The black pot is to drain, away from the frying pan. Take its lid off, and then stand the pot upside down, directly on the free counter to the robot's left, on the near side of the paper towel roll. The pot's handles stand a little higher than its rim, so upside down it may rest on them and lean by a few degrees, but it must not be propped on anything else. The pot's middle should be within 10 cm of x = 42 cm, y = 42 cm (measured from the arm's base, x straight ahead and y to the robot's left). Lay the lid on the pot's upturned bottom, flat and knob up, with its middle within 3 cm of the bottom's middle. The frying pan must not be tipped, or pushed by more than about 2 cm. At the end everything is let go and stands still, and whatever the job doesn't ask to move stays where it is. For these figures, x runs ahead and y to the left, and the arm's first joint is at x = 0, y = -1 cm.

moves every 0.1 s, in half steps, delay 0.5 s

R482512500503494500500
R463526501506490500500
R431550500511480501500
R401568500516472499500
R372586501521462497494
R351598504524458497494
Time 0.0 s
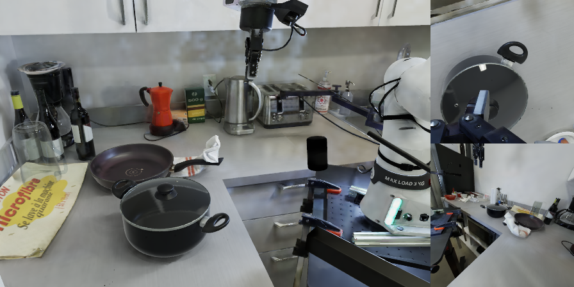C524 R522547440492596473497473404089e643467428

R338606505526454496493
R332610507526454496500
R335614508524456494495
R338616508523456496500
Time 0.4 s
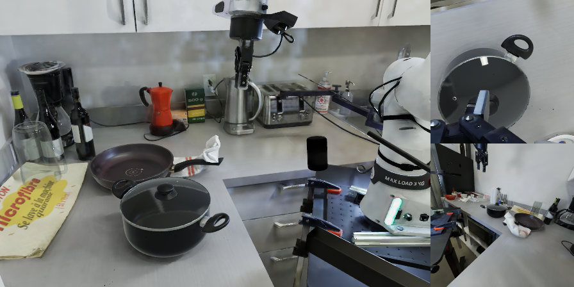C524 R515553439492597477505477403088e634465430

R357616507520462498500
R375616507517466498500
R406604506513476499500
R429592507511482501500
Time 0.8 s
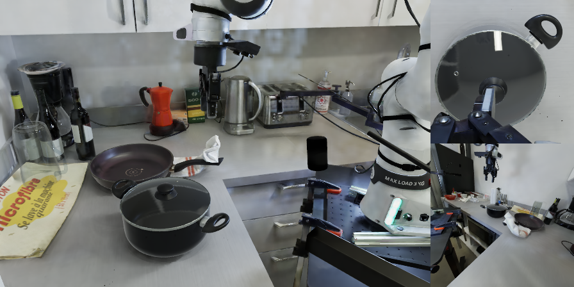C524 R495569439497599487524489404079e609464432

R452568506507488502500
R467548505504490502500
R477524502504492502500
R481506503504494502500
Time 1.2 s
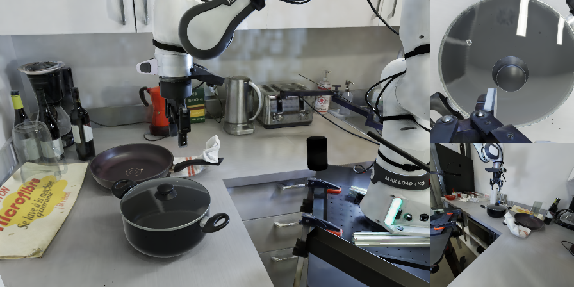C524 R477587439500600496541496409077e585470432

R484496501503496503500
R486492502503496503500
R487492501
R487492501
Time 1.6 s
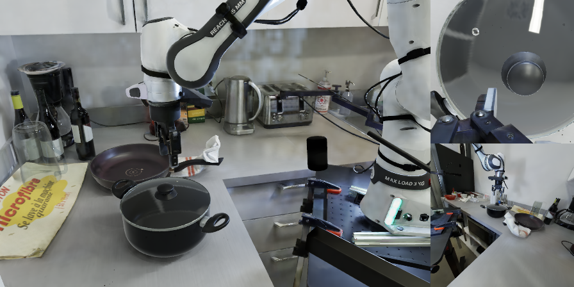C524 R472600440501600498545498411077e574475432

R490494501
R494496500
hold
hold
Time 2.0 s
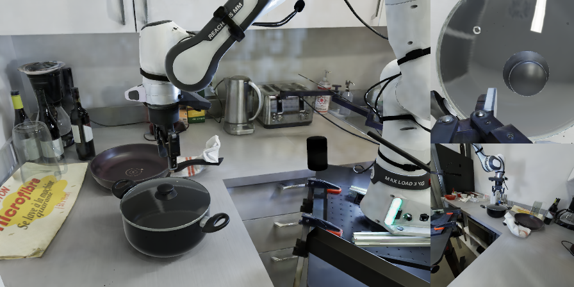C524 R471600440501600499545498411077e573476432

hold
hold
R499520501
R499538501
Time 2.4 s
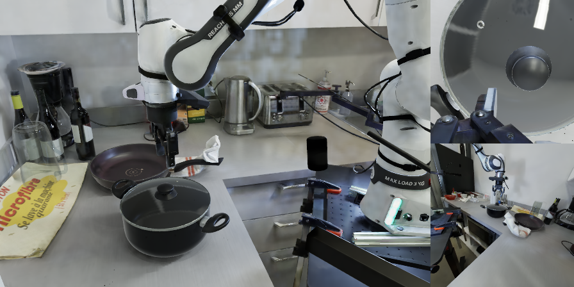C524 R469599440500600500547500411077e573476432

R500564503
R500582503
R501586501
R503584503
R503564503
R503548503
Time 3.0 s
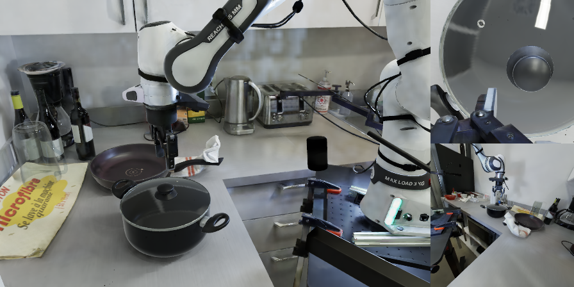C524 R469602440500600500547500412077e571477432

R503526503
R501510501
R501502501
hold
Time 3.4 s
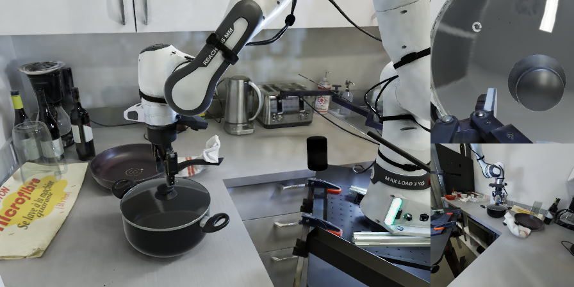C524 R469614440500600500547500412077e565481432

hold
R501500501
R501500501500500500460
R501502501500500500460
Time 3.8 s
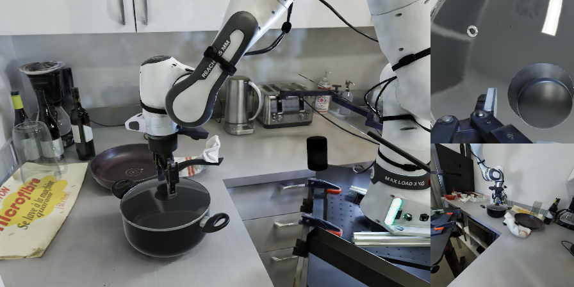C524 R469619440500600500547500412077e563483432

R501502501500500500460
R501502501500500500460
R501502501500500500460
R503502503500502500460
R503502503500502500460
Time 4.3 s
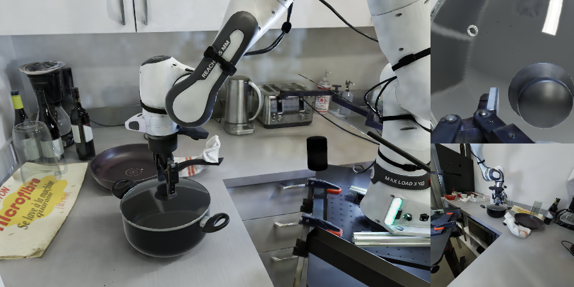C524 R469619440500600500547500412069e562483432

R503502503500502500460
hold
hold
hold
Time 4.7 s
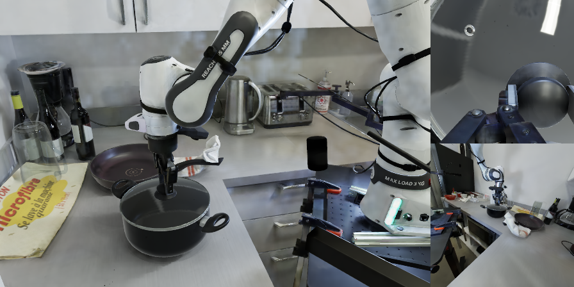C524 R469619440500600500547500412046e563483432

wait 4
R503480503
R503458503
R503416503
R503376503
R509346513
R516332521
R530352546
R543380569
R562418603499494499490
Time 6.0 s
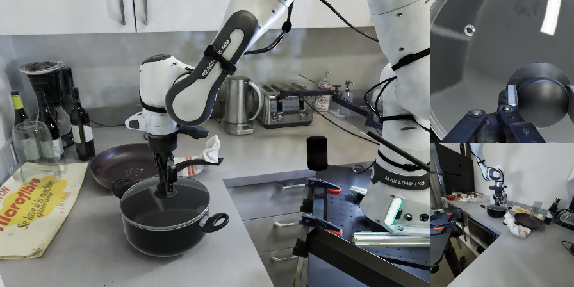C524 R469618441500600501547501412046e564482433

R578446626497494497490
R586462638497494497490
R587466640496494498490
R581466636497494500490
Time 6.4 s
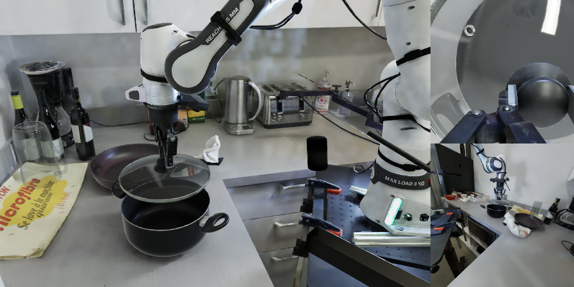C524 R469600447499600501544501410046e572476434

R576464630496494501490
R569462629496494504490
R566462628496492504490
R563464631496492504490
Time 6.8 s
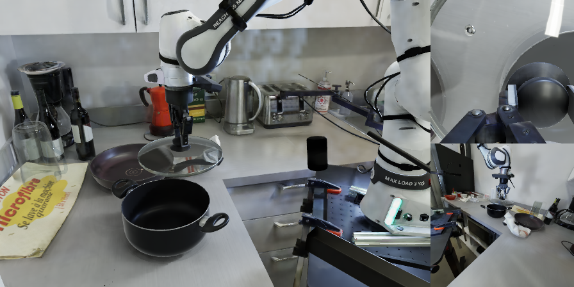C524 R479596469500600502544501410046e578473438

R562464632496494504490
R556464635496494504490
R549466639496494504490
R543470644496494504490
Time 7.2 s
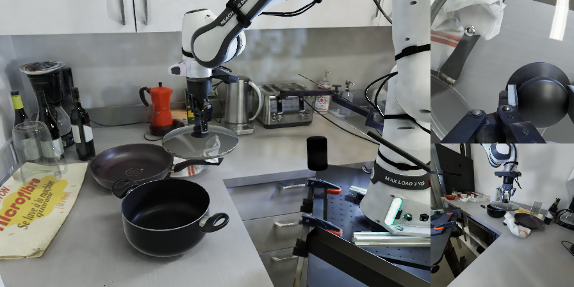C524 R492596494502600502544501410046e582472444

R540474647496494504490
R537484647496494501490
R533492645496492501490
R524520626494492500490
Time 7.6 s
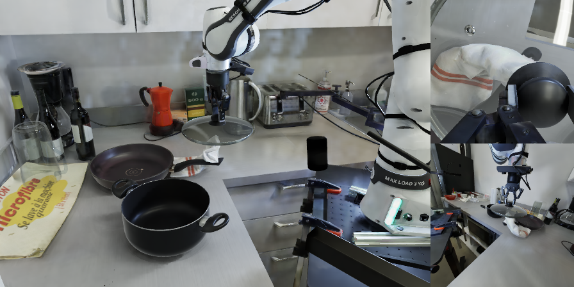C524 R505595517501600502544501410046e584472449

R514544608494492502490
R500582578494494502490
R485612556494494502490
R471630534497494503490
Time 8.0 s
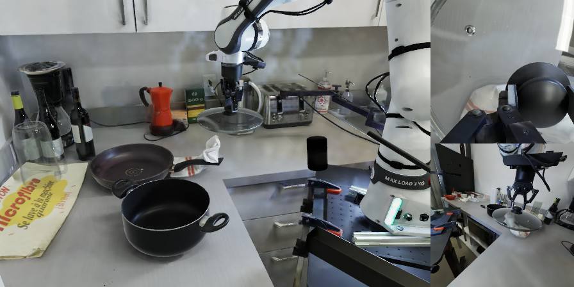C524 R517595541500600502544502410046e583475457

R461640519498492504490
R456626510500494506490
R456610507498494507490
R457580509498494507490
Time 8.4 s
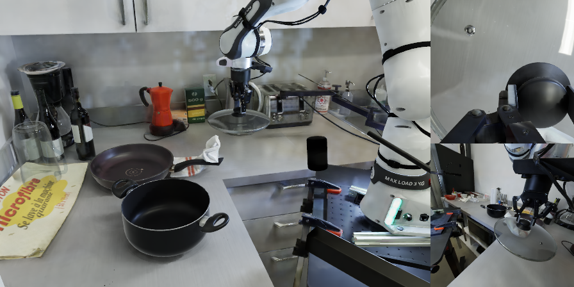C524 R526605556502600501544500410046e578483466

R458558510500494508490
R460538512500496508490
R460526509498496510490
R460518509497496508490
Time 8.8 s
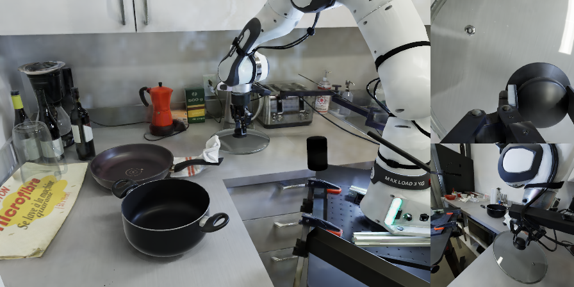C524 R526629558503600500545499411046e571494474

R460514506497496508490
R460504506498494507490
R463502501498494507490
R466502498497496505490
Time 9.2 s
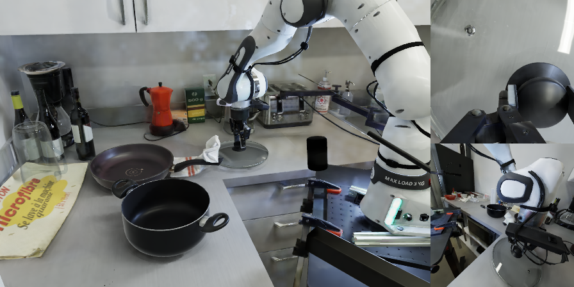C524 R526642559504600501545499411046e567502478

R466502498497496505490
R466502498497496505490
R466502498497496505490
R470502497497496505490
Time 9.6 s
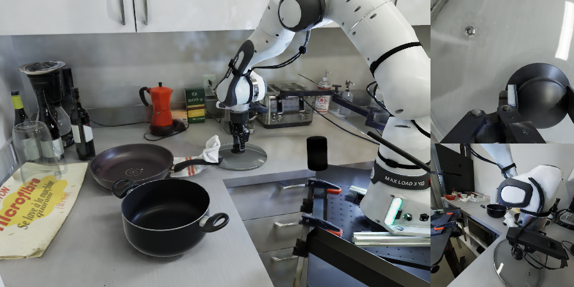C524 R526644560503600501545500411046e566504480

R478502496497498505490
R488502495
R498502494
R503500495
R506502495
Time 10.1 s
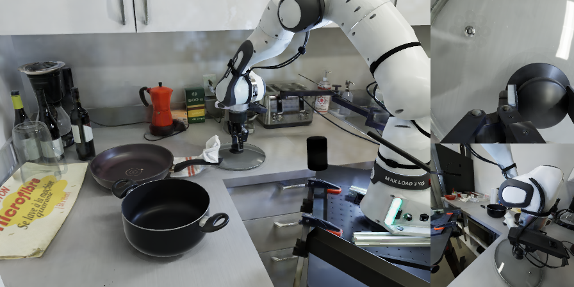C524 R523644560502600501546500411046e566505480

R506500495
R506500495
R506500495
R506500495
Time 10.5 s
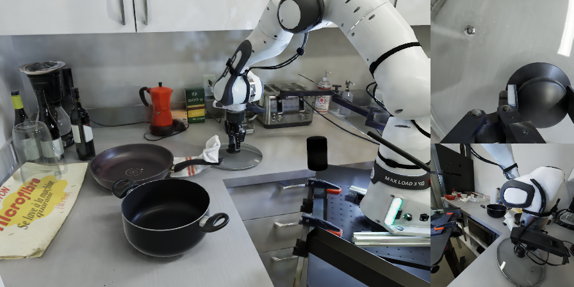C524 R521644560499600501547501412046e566506481

R506500495
R506500495
R506500495
R506500495499500499530
R506498495499500499530
R506478495499500499530
R501454501501500499522
R498412504503500500513
R498374504
R500334494506498500500
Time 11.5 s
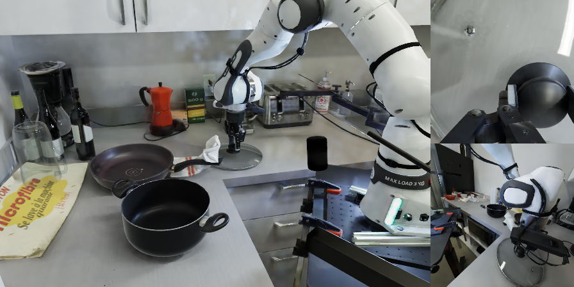C524 R521645560499600500547500412050e566506481

R505310482507498499500
R509308447511496501500
R509316417515496502500
R510344376518496505500
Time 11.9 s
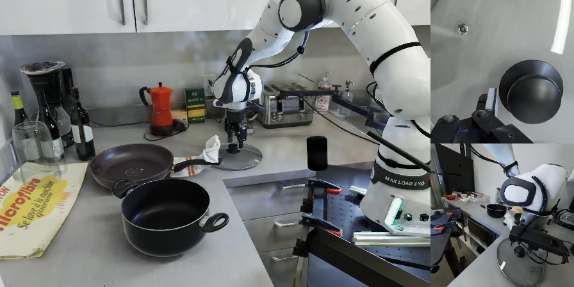C524 R521642559499600498546498411076e567503480

R509368348519494507500
R507402328523494511495
R508424319529492514495
R508444313529492517495
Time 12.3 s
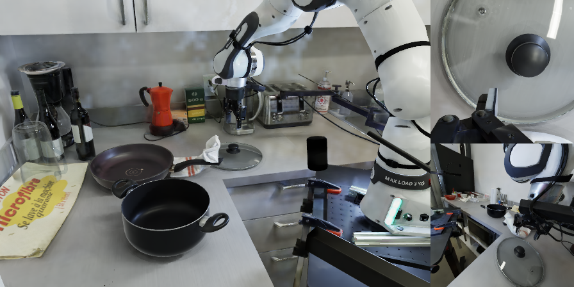C524 R518618558497600499549501413076e573491472

R508454311529492520500
R504460309528490523500
R500462310528490526500
R493466308527490527500
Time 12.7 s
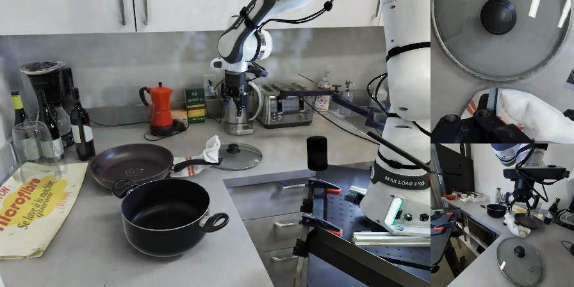C524 R516601538494600506553508416072e584475457

R490470308525488528500
R488476310524488530500
R489482314524488530500
R491488318522488531500
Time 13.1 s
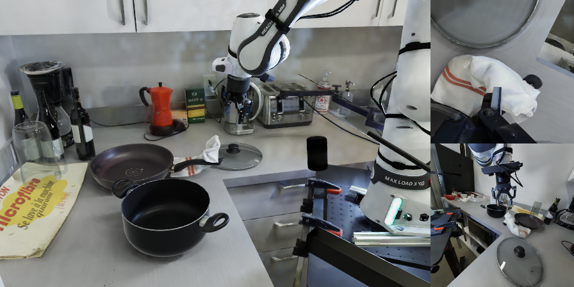C524 R516597512489598518558521421069e597467444

R489492319521488530500
R488494321521488530500
R485496321522486528500
R486500328523488525500
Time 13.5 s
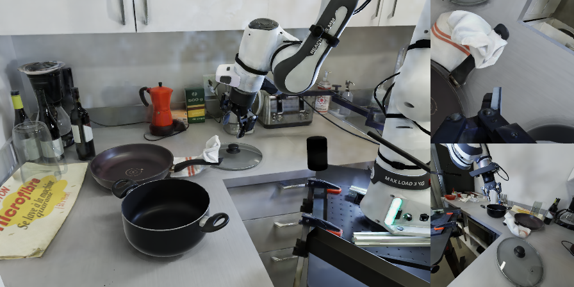C524 R514596484478593530561537430069e608464435

R484504329523488525500
R484514340518490524500
R483522352513492521500
R479530374506494516500
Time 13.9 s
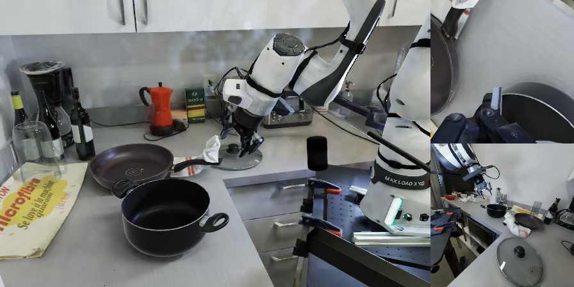C524 R512598457466586538562551440069e611463426

R475538391501496510500
R474538414497498508500
R474536429494498505500
R479526449494498505500
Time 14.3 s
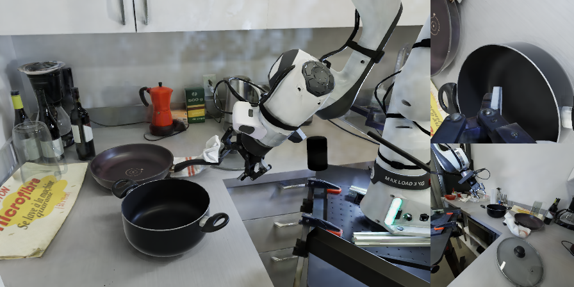C524 R512600433457577546560563451069e611464419

R481516463494498505500
R483506472495498507500
R484500476495498507500
R484498476495498507500
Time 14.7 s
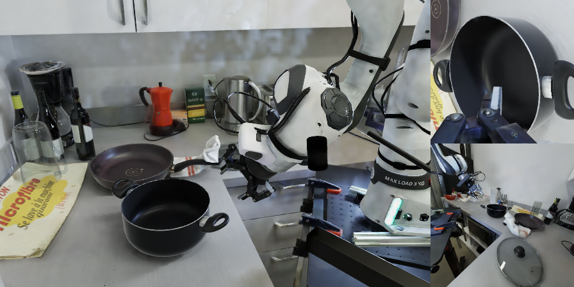C524 R511604420453574549559567455069e605464420

R486498478497498508500
R488498481495498507500
R494500487
R496500496
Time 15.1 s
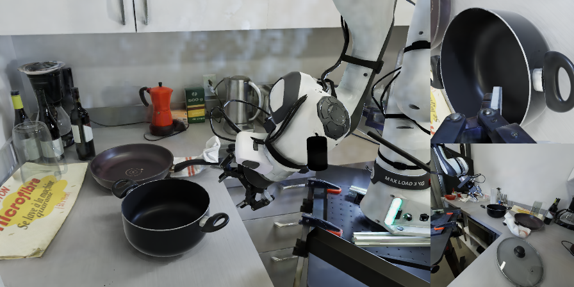C524 R510607417454575548559566454069e599465422

hold
hold
hold
hold
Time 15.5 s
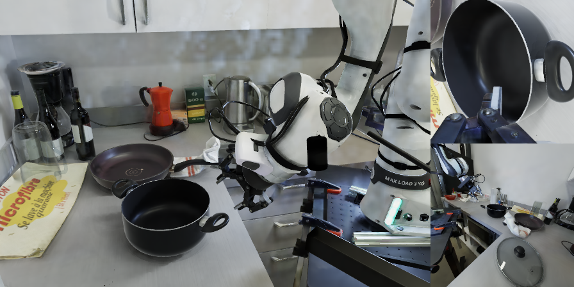C524 R509607415452574547558567454069e598465422

hold
hold
hold
R501522499504498504500
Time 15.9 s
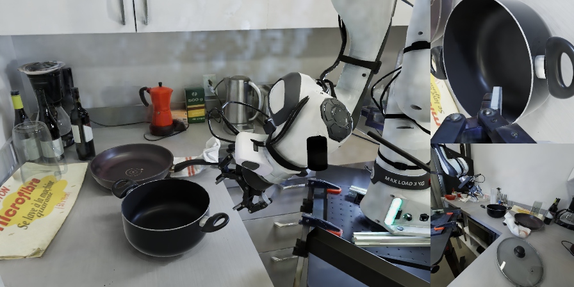C524 R508607414451574546557567453069e598465422

R501544501508498509500
R500576506515498514500
R498600507516500515500
R488610508513500512500
R477610513509500510500
R463598522505502506500
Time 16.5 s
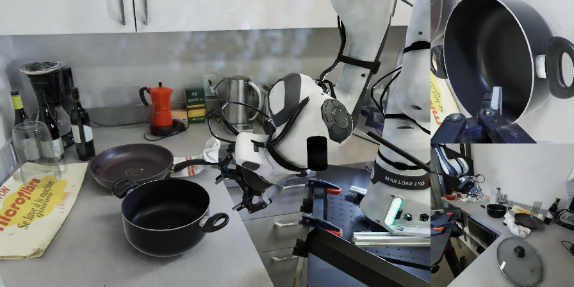C524 R508607415449573546557569454069e596466423

R457586530504504504500
R462564529
R466546525
R478526514
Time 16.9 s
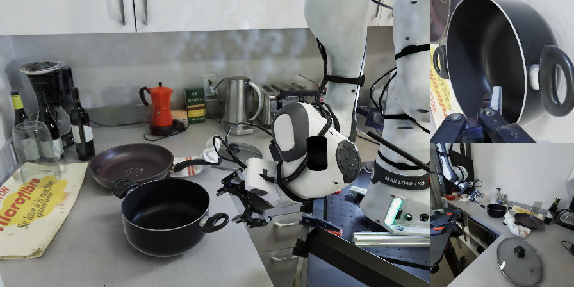C524 R508618417442564551551577462069e580472427

R487510506
R493500501
R497494500
R499494501
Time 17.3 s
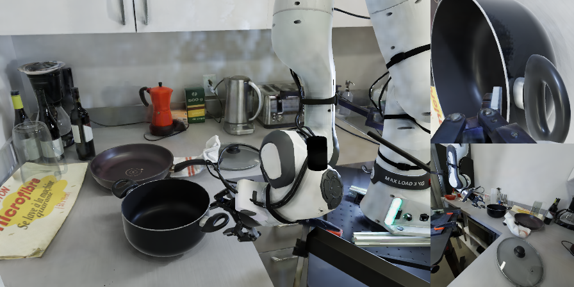C524 R503630421441562552550578463069e564482431

R500494500
R500496500
hold
hold
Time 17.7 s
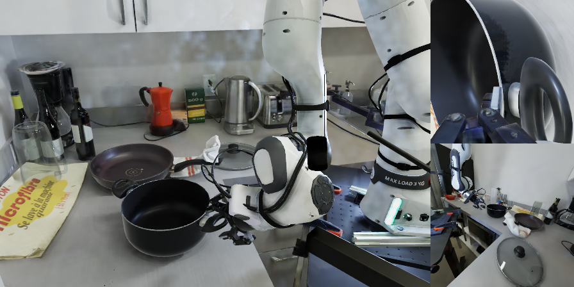C524 R501633422442562553550578463069e561485433

hold
hold
hold
hold
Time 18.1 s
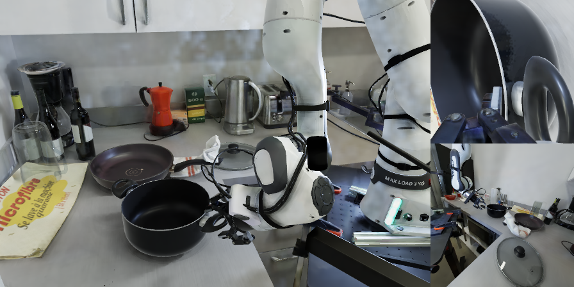C524 R500633422441561553549579463069e561485432

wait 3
R503500503
R503500503500500497460
R503500503500500497460
R503500503500500497460
R503500503500500497460
R503500503499500499460
R503500503499500499463
R501500501499500499469
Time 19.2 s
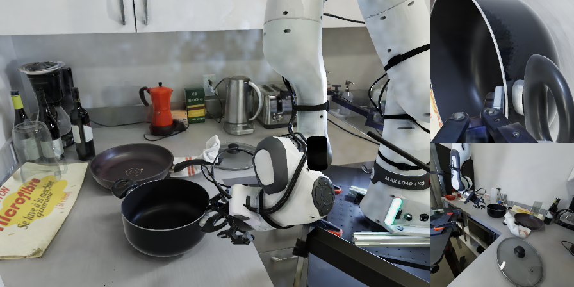C524 R500633422441561553549579463061e561485432

R501500501499500499469
R501500501499500499469
hold
hold
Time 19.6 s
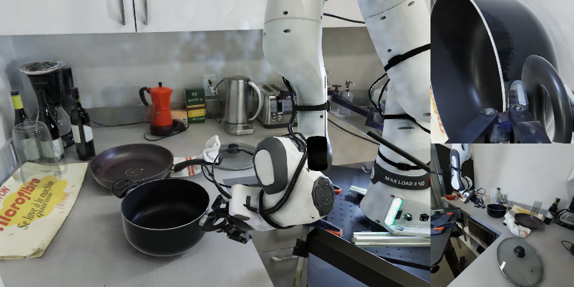C524 R500633422441561553549579463031e561485432

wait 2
R504482496
R509462489
R514432480
R520406471
R525384465500498500470
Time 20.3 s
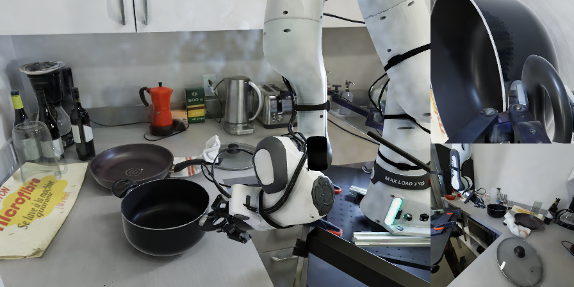C524 R500633422441561553549579463031e561485433

R528370465500496500472
R524358470499496499474
R524352476497494497477
R515338487497496497478
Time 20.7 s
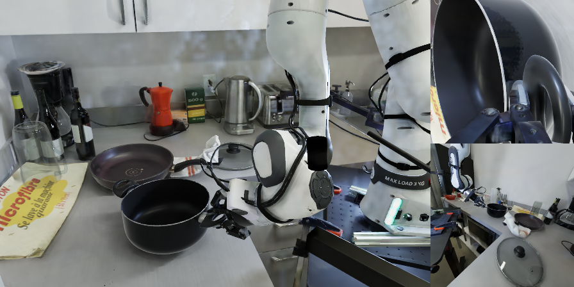C524 R500628422443562553549578462029e566481432

R502322496499498499478
R489304497495506497490
R482296489489512494490
R479304473479520489490
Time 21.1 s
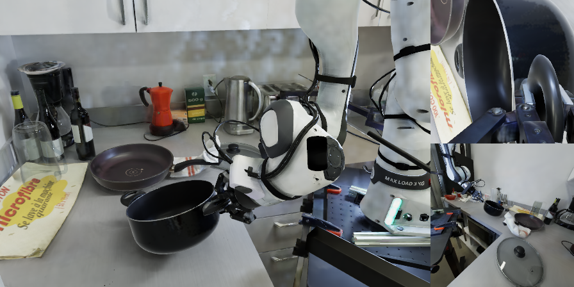C524 R503614416446567551552574458022e583471426

R478314458473524484490
R475332439469526480490
R476354428467528475490
R475378418463530471490
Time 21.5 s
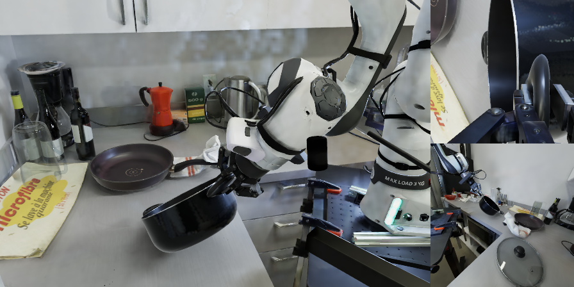C524 R506597413456577546558564450023e607464419

R473394409461530468490
R469410405458532468490
R465422400454532469490
R463436399452532470490
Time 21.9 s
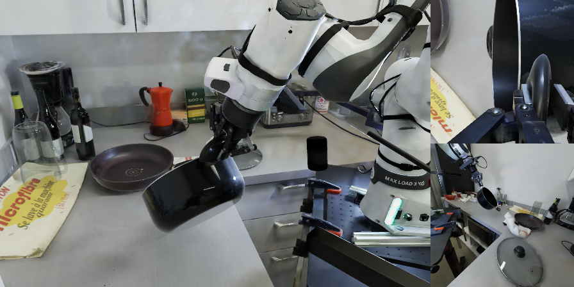C524 R503574408468587537554549431023e623464418

R465444400452532473490
R466452402450532474490
R469458402450534474490
R474464405450534477490
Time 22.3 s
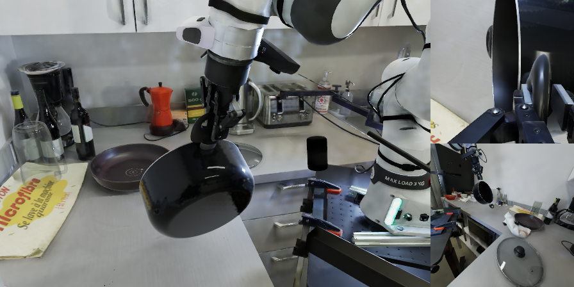C524 R501559396484597521545526414023e620464420

R476468407449534479490
R480474411447536483490
R478480412447536486490
R478488418445536490490
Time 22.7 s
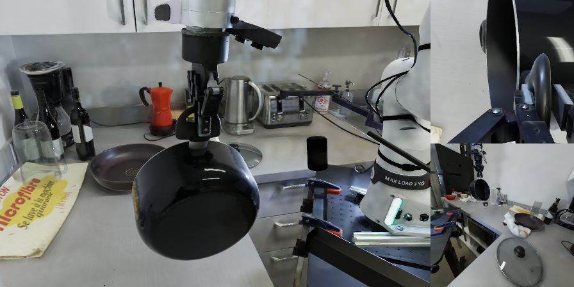C524 R496553384495600496531498405022e612463422

R482498422444536491490
R487516428442530492490
R491526430441524497490
R496546439444514497490
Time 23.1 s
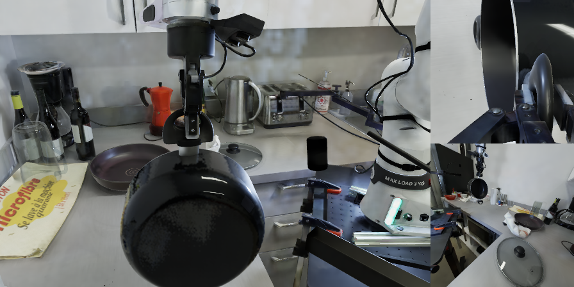C524 R492551373499595470513470406022e607464423

R499562448446506500490
R502572460457500500490
R500576467465496499490
R500572476473496500490
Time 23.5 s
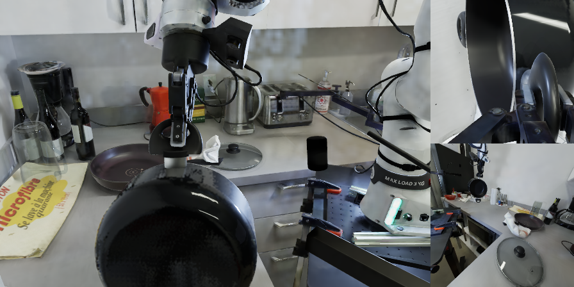C524 R488552364493583445495444417021e605464424

R501564477476494500490
R502554487479494500490
R503548497476494500490
R506538513474494501490
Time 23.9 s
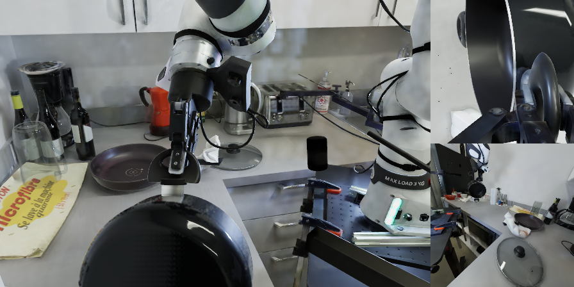C524 R488564361489568428491427432021e599465425

R510534526473494500490
R519546539472492498490
R521558548475492499490
R524574557476492497490
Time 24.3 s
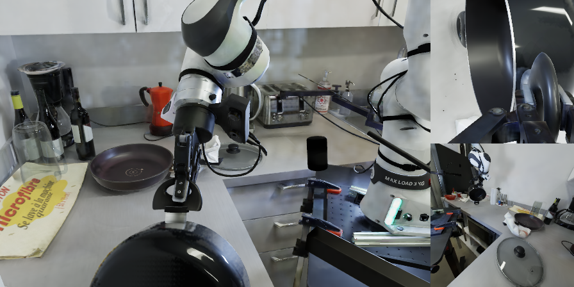C524 R488578364488563423492422438021e591467426

R525586561477492499490
R525598558479492497490
R524608554482492498490
R523614544485490498490
